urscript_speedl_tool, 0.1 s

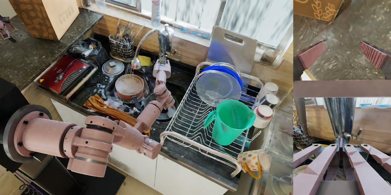R 94 862 937, 11 31 94, 99 1 -12, 0. L -720 753 998, 14 95 27, 35 21 -91, 81. Camera 1162, 0 79 61, 100 0 0

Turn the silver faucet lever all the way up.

speedl(in_tool([0.011, 0.012, 0.013, 0.00, 0.00, 0.00]), a=5) # right
rq_move(255) # right
speedl(in_tool([0.000, 0.000, 0.000, 0.00, 0.00, 0.00]), a=5) # left
rq_move(2) # left
